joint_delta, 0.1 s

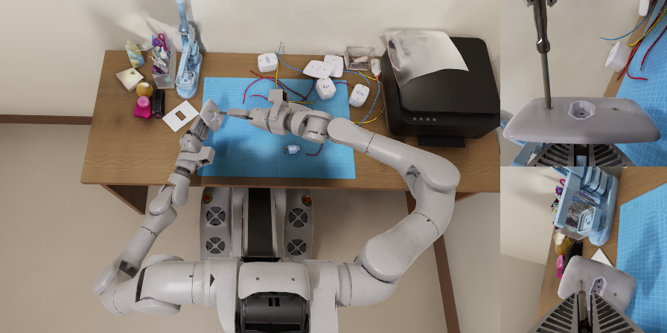R joints -10 -53 -92 -112 143 -11 -18, 564 104 190, 39 76 -52, 12 -60 -79, 12. L joints 99 43 19 -103 26 1 16, 608 205 94, 96 -27 -6, -18 -43 -89, 12. Camera -15 55 1252, 34 -1 -94, 1 -100 2

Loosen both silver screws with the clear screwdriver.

R501499498498478498506488 L500499500496501504498488
